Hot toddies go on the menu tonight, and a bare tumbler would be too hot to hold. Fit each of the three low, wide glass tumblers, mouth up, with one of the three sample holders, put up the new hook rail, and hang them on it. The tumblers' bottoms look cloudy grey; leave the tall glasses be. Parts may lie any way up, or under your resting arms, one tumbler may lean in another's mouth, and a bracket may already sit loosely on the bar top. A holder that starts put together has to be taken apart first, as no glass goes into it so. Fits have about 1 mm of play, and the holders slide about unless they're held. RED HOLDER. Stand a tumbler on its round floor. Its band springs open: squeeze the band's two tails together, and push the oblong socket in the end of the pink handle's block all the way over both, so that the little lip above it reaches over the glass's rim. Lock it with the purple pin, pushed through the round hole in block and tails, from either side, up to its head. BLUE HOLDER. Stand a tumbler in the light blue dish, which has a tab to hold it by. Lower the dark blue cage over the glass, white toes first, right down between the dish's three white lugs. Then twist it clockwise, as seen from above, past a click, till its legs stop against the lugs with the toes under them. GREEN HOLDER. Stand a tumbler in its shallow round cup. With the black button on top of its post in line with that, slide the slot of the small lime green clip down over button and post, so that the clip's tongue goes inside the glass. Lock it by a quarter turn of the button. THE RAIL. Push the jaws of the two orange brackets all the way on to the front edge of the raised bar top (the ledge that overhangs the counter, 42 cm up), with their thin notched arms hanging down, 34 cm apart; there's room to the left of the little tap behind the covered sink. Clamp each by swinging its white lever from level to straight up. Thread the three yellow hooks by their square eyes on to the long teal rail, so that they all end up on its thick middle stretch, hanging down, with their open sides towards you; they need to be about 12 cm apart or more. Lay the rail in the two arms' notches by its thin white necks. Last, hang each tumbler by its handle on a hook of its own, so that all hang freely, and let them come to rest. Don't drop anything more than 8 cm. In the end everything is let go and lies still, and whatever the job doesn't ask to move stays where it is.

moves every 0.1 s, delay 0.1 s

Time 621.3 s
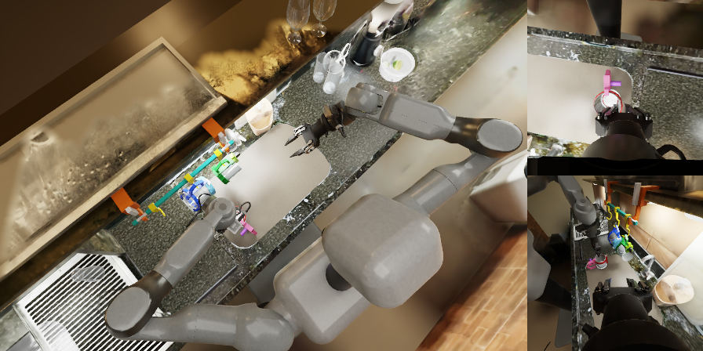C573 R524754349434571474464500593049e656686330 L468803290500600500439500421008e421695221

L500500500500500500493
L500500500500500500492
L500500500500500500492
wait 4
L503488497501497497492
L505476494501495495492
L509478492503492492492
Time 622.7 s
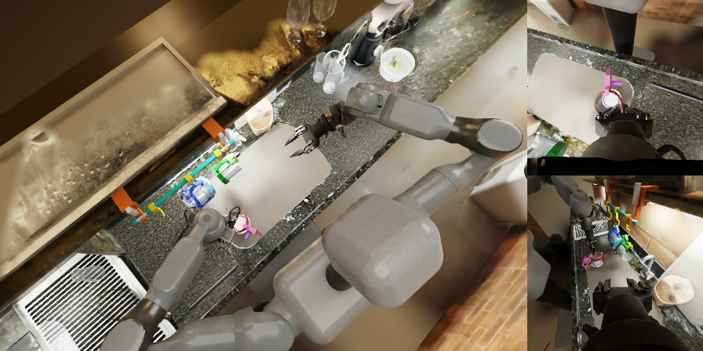C573 R524754349434571474464500593049e656686330 L473796282521597507459516410008e422699199

L508494486503488487492
L503492488504487487492
L500490489504487486492
L494488491504487486492
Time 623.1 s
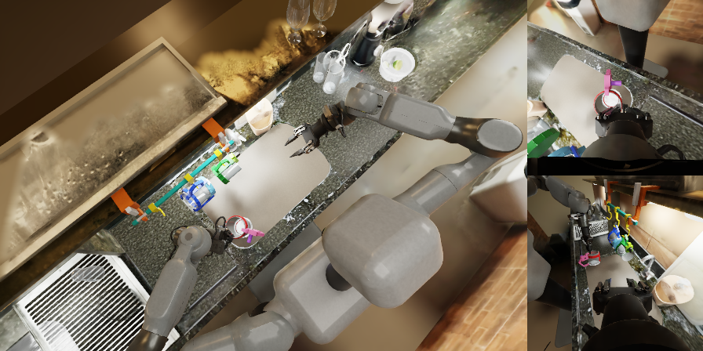C573 R524754349434571474464500593049e656686330 L475794275538591516481525405008e426706180

L488486494504487487492
L482485495504487487492
L480484495505487487492
L477484496505486488492
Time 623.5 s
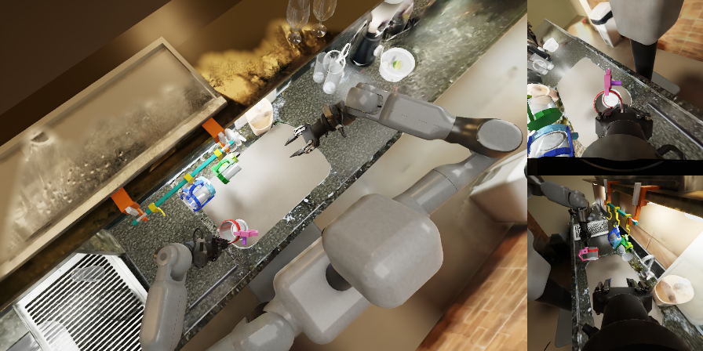C573 R524754349434571474464500593049e656686330 L469789272551581529504531405008e434712164

L477483496504486487492
L477482496504487487492
L476482496504486487492
L476482496505486487492
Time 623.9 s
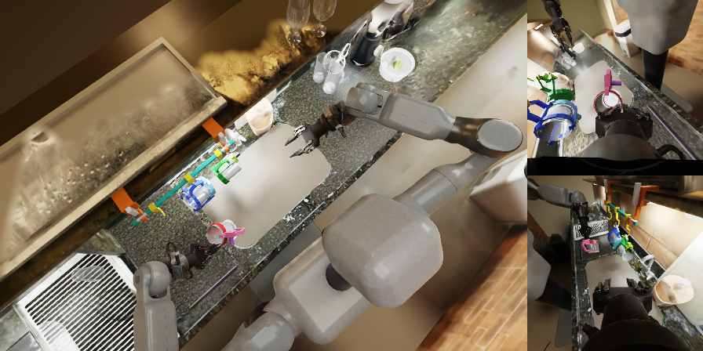C573 R524754349434571474464500593049e656686330 L461783269558569542528531409008e442716153

L477483496505487488492
L477483496504487488492e513498488
L477482497504487487492e511495490
L476485499504486487493
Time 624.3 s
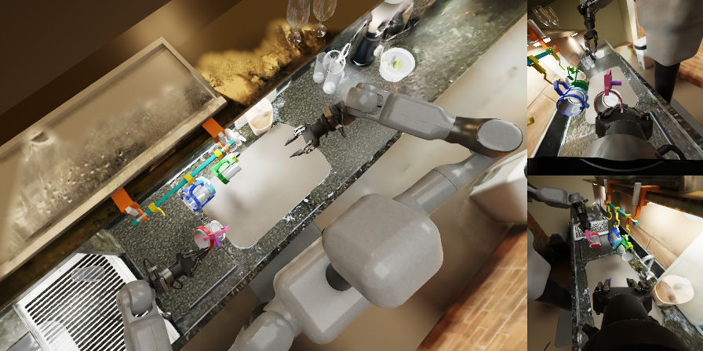C573 R524754349434571474464500593049e656686330 L452776267561556556550528418008e448718148

L477487501504486487492
L479489504504486487492
L479490507504486487492
L479492511504487487492
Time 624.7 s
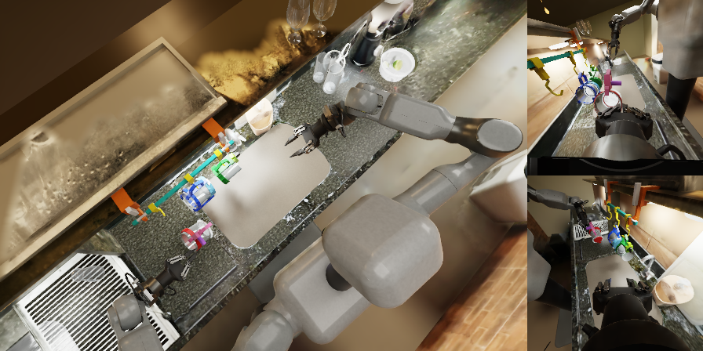C573 R524754349434571474464500593049e656686330 L443772268558541570570520431008e451718146

L479493513504487487492
L482495514504488488492
L485496513503490490492
L489496511503492492492
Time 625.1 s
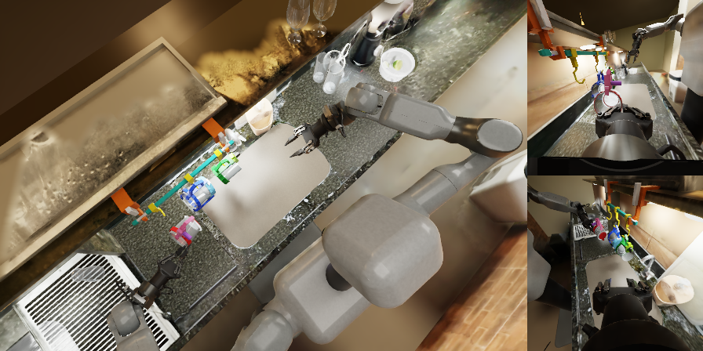C573 R524754349434571474464500593049e656686330 L436771272551529581583509445008e450717146

L493495508502495496492
L495495507502497497492e496494503
L494494508503496496492e495494504
L494494508503496496493
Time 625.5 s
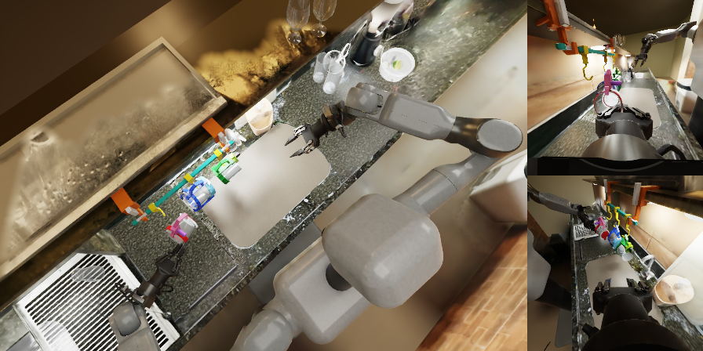C573 R524754349434571474464500593049e656686330 L434771274547524585587504451008e449716147

L495495506502497497492
L495495506502497497492
L495494506502497497493
L495495506502497498492
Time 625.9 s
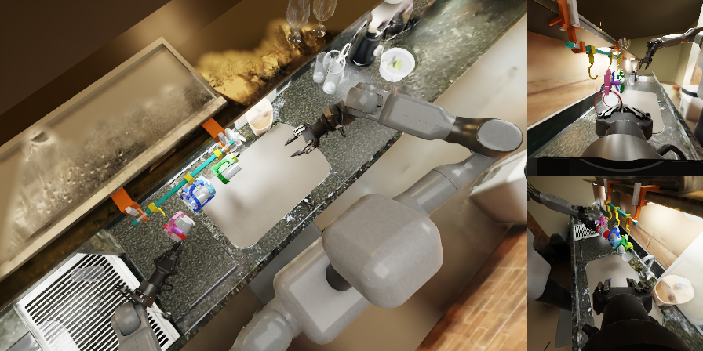C573 R524754349434571474464500593049e656686330 L432771276544521587589500455008e448715148

L496495507502497498492
L498495505
L500494504
L500494503
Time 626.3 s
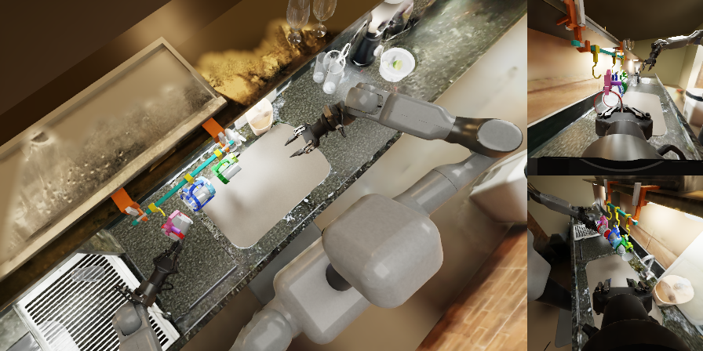C573 R524754349434571474464500593049e656686330 L431771276542520588590498457008e448715148

L500494503
L500494503
L500494503
L500495503
L500496502
L500497502
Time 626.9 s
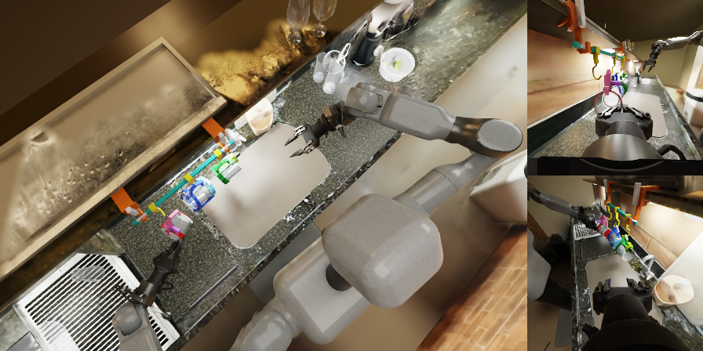C573 R524754349434571474464500593049e656686330 L431770277542519589590499457008e448715148

hold
hold
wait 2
L490501506501499500492
L483502511501498499493
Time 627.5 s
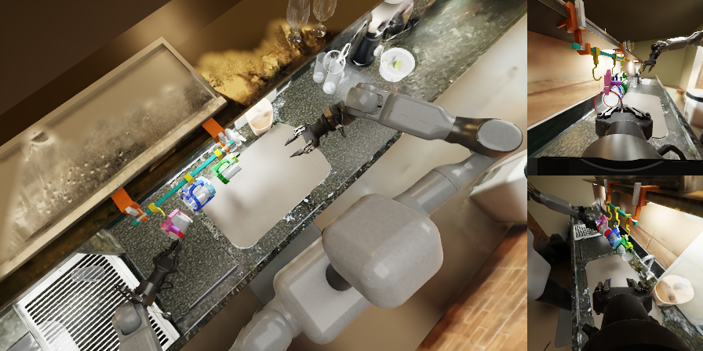C573 R524754349434571474464500593049e656686330 L430769278542518589590499457008e447715149

L481504510
L485508506
L489509505
L492510504
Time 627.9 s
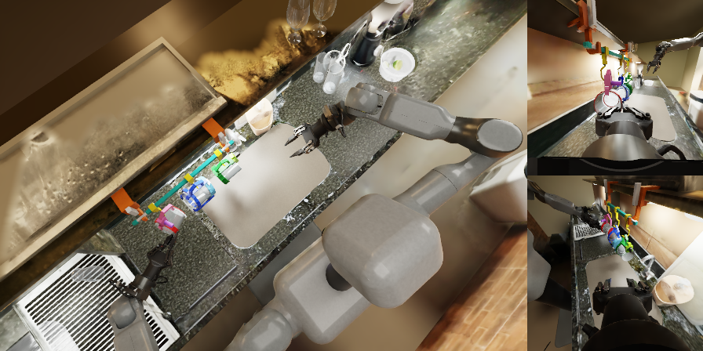C573 R524754349434571474464500593049e656686330 L424771283541517590591499458008e442715154

L493508502
L495508500
L497509499
L498509499
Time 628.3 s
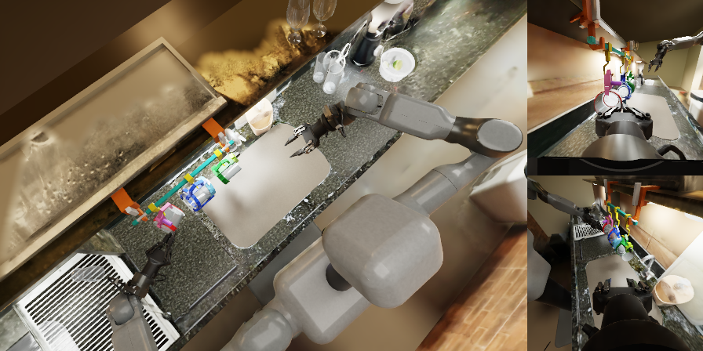C573 R524754349434571474464500593049e656686330 L423773284541517589591499458008e440714156

L498508499
L498507499
L498508499
L498506499
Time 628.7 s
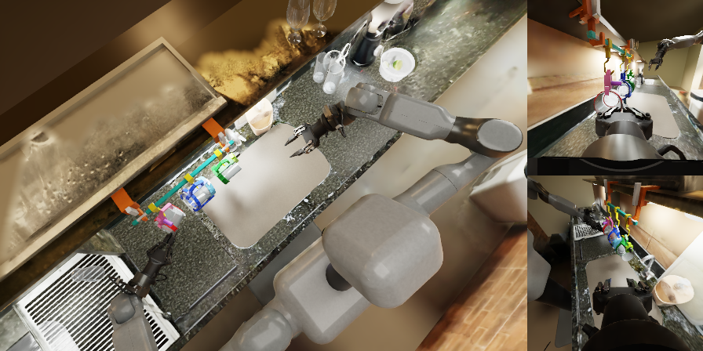C573 R524754349434571474464500593049e656686330 L423775284541517590591499458008e439714157

L498505498
L499504498
L499504498
L499504498
L499504498
L499504498
L500503498
L500502499
L500502499
L500502499
L500502499
L500502499
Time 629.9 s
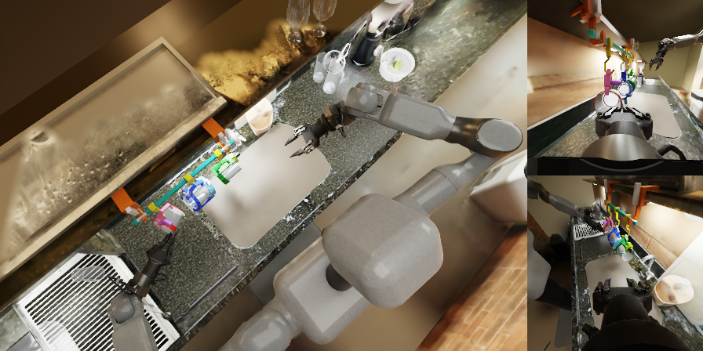C573 R524754349434571474464500593049e656686330 L422775284541517590591499459008e438714158

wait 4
L501501499500500500516
L501501499500500500516
L500500500500500500513
L499498501
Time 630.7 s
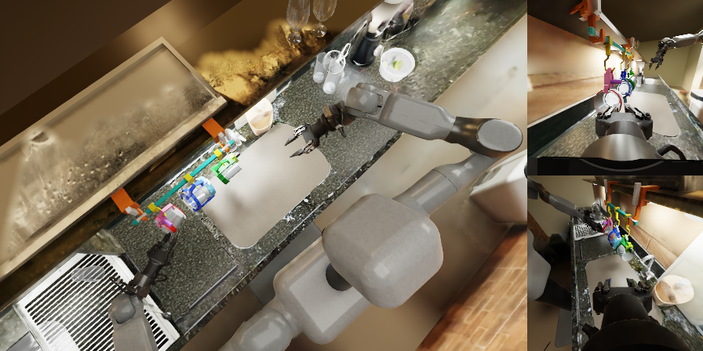C573 R524754349434571474464500593049e656686330 L422776283541518590591499459023e438714158

L500498501
L500498501
L500498501
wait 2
L495497488
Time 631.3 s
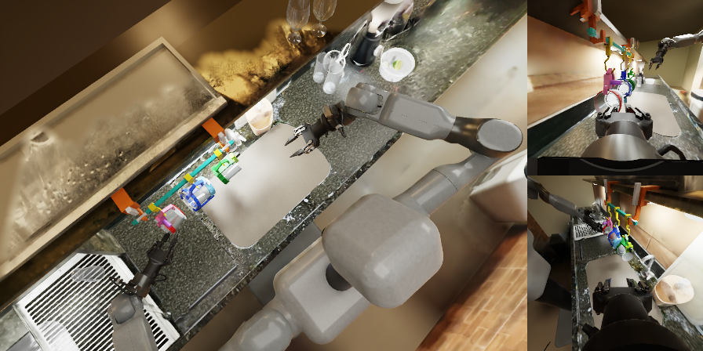C573 R524754349434571474464500593049e656686330 L422776284541518590591499459023e439714157

L491496479
L487497477
L492498488
L493498490
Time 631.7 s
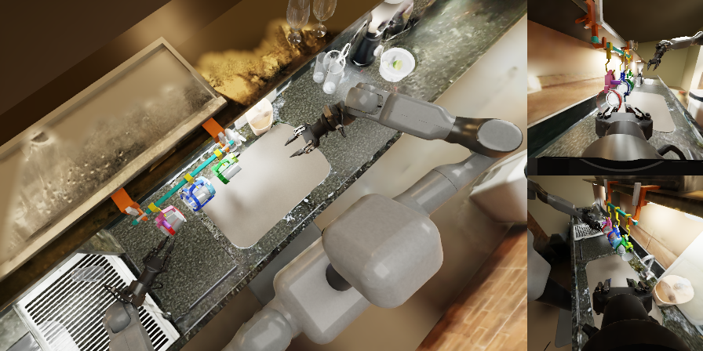C573 R524754349434571474464500593049e656686330 L419775276541517590591499459023e441714154

L494498489
L493499488
L494499490
L495499492
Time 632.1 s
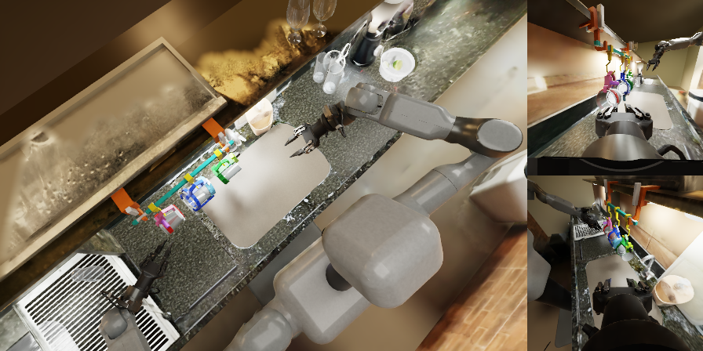C573 R524754349434571474464500593049e656686330 L417774272541517590591499458023e443715153

L495499494
L496499495
L496499495
L497499495
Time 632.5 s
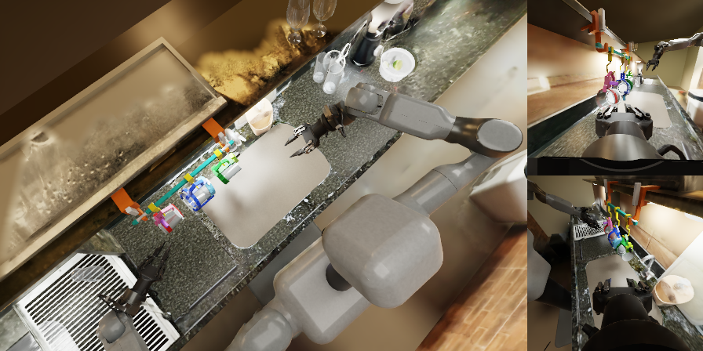C573 R524754349434571474464500593049e656686330 L416773270541517590591499459023e443715152

L497499495
L497500496
L498500497
hold
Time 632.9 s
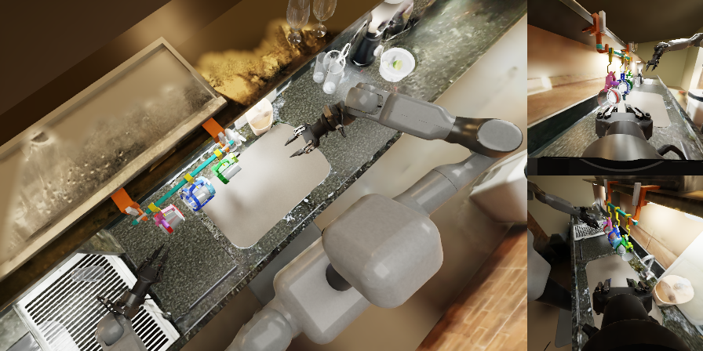C573 R524754349434571474464500593049e656686330 L416773269541517590591499459023e444715152

hold
hold
hold
hold
